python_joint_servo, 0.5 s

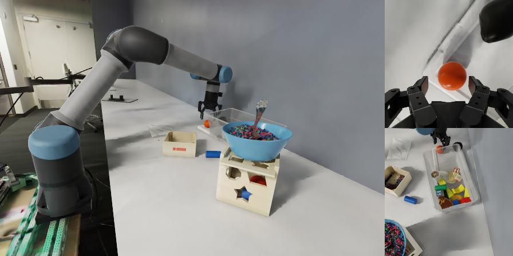R joints -168 -50 64 -98 -90 -31, 684 285 67, -10 -2 -99, 68 -73 -6, 63. Camera 124 -618 355, 43 85 -32, 90 -44 5
arm.servo_j([-2.932, -0.869, 1.109, -1.704, -1.562, -0.549])
arm.gripper.move(0.063)

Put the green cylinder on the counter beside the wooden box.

arm.servo_j([-2.970, -0.917, 0.912, -1.479, -1.569, -0.511])
arm.gripper.move(0.048)
